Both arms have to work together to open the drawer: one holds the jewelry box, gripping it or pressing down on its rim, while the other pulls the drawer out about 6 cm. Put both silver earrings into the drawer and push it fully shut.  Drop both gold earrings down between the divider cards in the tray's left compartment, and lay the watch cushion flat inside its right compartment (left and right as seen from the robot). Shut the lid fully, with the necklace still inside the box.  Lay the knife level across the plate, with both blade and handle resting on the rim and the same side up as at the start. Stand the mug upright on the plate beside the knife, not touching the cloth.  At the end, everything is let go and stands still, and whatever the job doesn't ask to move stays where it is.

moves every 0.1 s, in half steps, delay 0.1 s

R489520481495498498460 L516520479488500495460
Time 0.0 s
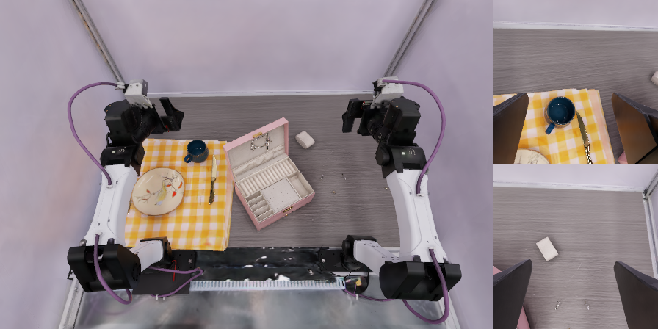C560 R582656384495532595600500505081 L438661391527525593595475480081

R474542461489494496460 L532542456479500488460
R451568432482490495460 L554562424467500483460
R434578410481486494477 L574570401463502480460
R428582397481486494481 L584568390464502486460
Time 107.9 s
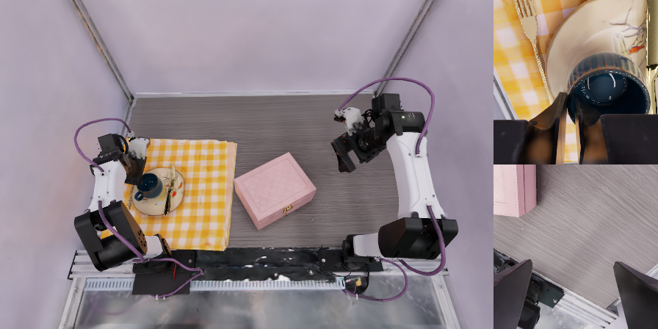C560 R577682358475591532582502558086 L400715363496588547597514481006

L489556505
L501566488492500497495
L509566478488502495495
L508552480489502496495
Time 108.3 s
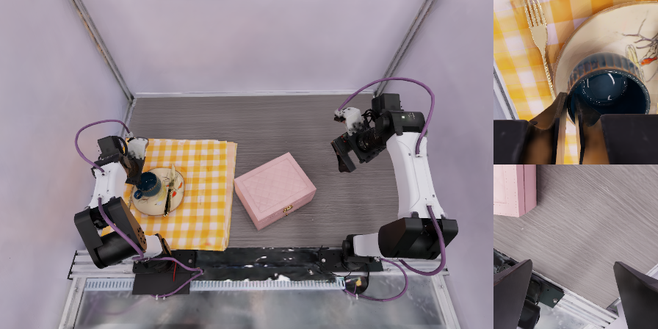C560 R577682358475591532582502558086 L399720363496588547597514482006

L506540486492502497495
L505534487494502496495
L505532487494502496495
L506532486492502497525
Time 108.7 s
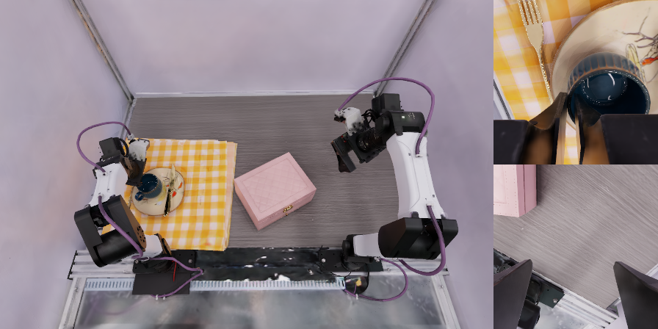C560 R577682358475591532582502558086 L399721363496588547597514482006

L508534485491502495525
L506530484491502495522
L507526483492502497500
L505516487493500499500
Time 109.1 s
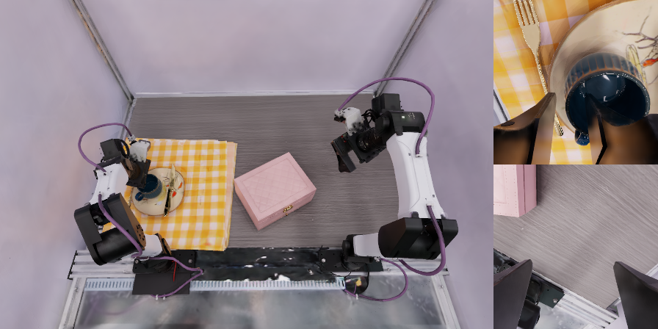C560 R577682358475591532582502558086 L399724362497589546597513481030

L503506492
hold
L510478484491500495500
L518458469485502492500
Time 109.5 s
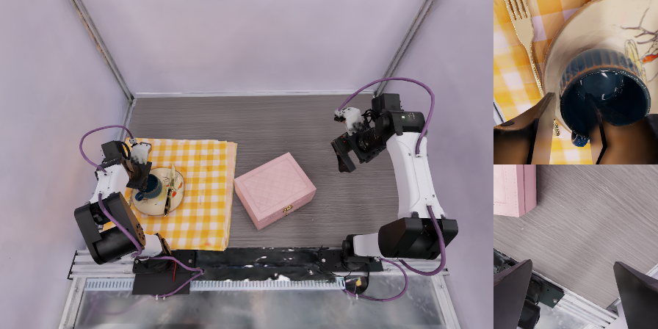C560 R577682358475591532582502558086 L400725361498590544597512481030

L531414458492502484540
L539376457506504479540
L547350437523502473540
L555346417532502469519
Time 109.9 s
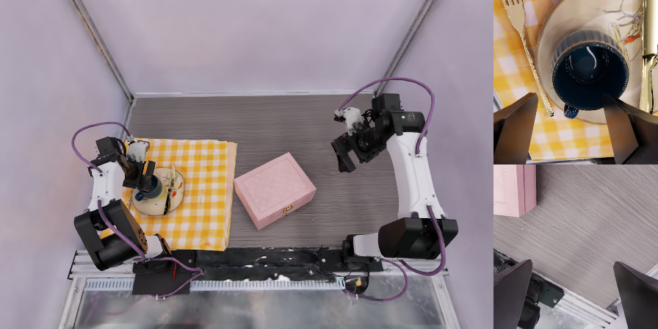C560 R577682358475591532582502558086 L403708355505588548598505481078

L552364410531500472514
L551382417529502473500
L532410442523500482500
L516428461517498489500
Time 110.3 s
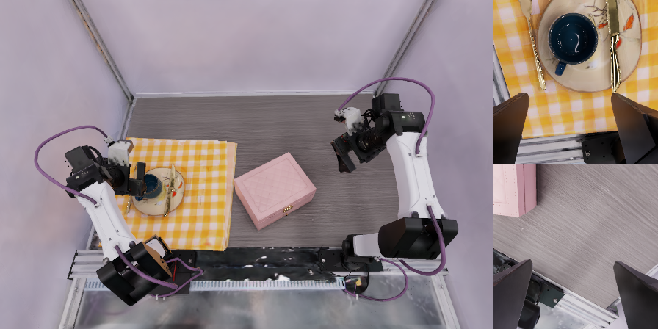C560 R577682358475591532582502558086 L405692344508579561599500487086

L513454480510500493500
L513470491506502495500
L515480495505504496500
L514482497505504497500
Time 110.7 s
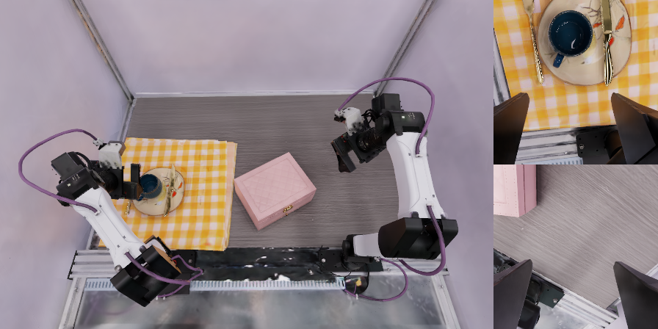C560 R577682358475591532582502558086 L405689342509577563599498488086

L511482499
L509480500
L508482498
L504486500
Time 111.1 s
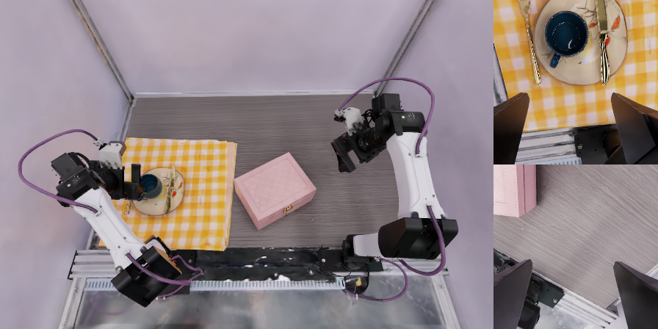C560 R577682358475591532582502558086 L406687342510576564599498487086

L502494499
hold
hold
hold
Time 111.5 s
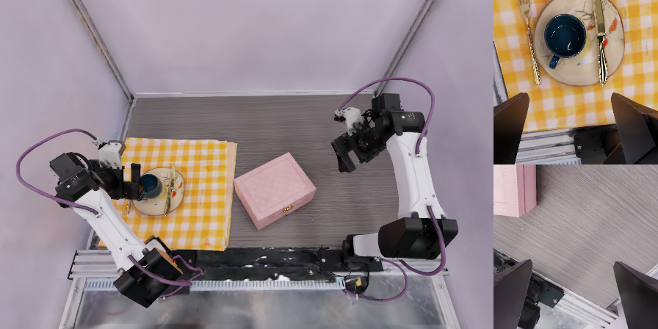C560 R577682358475591532582502558086 L407686342510575565599498486086

hold
hold
hold
hold
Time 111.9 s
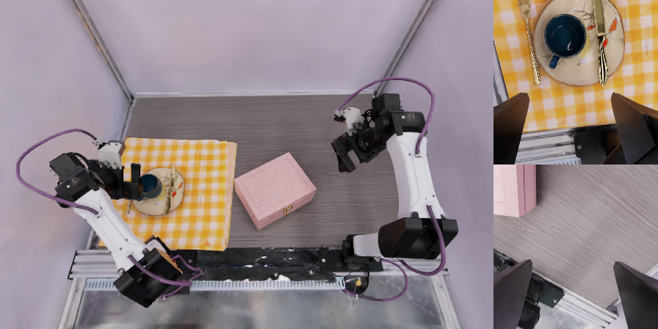C560 R577682358475591532582502558086 L407686342510575565599498486086

hold
hold
hold
hold
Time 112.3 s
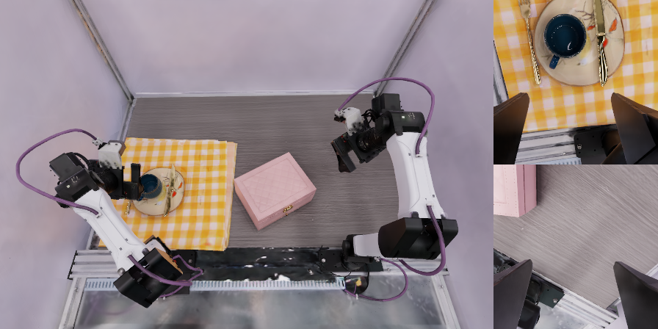C560 R577682358475591532582502558086 L407686342510575565599498486086

hold
hold
hold
hold
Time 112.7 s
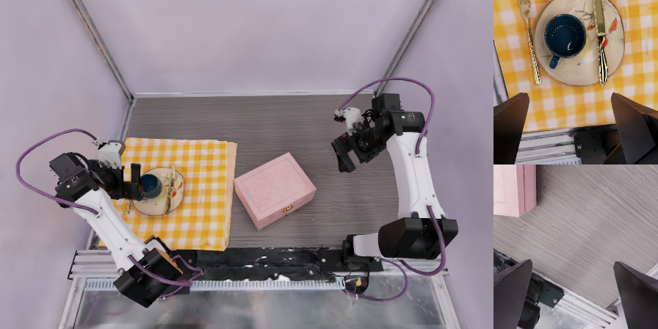C560 R577682358475591532582502558086 L407686342510575565599498486086

done
